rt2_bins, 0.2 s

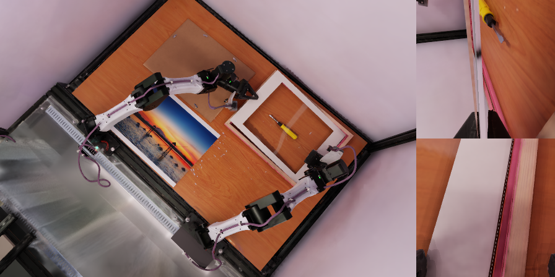R 561 -469 31, 64 3 -77, 14 -99 8, 85. L 562 -84 55, 30 -92 -23, -1 24 -97, 5. Camera 110 -227 1357, 14 13 -98, 67 -74 0

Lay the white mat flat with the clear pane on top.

0 119 130 143 127 129 127 3 129 128 128 128 128 128 255
